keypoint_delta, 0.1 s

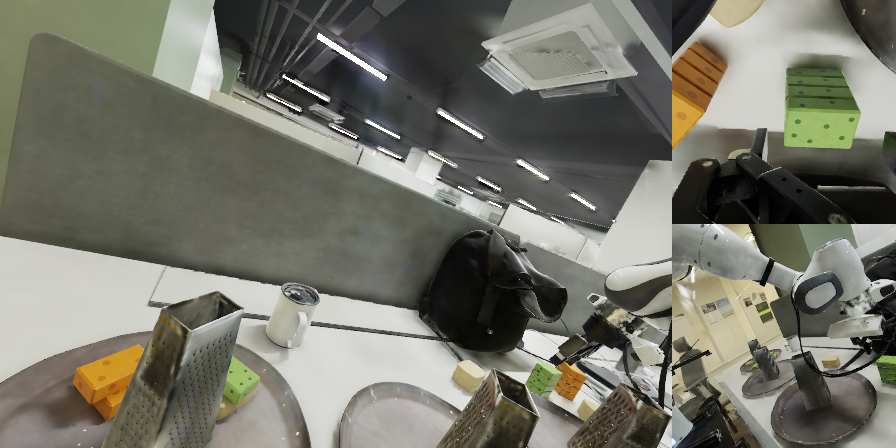R 750 240 654, -12 96 25, -89 1 -45, 86. Camera 346, 6 16 99, 93 -36 0

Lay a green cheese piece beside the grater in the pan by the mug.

R495502504492500500500498503
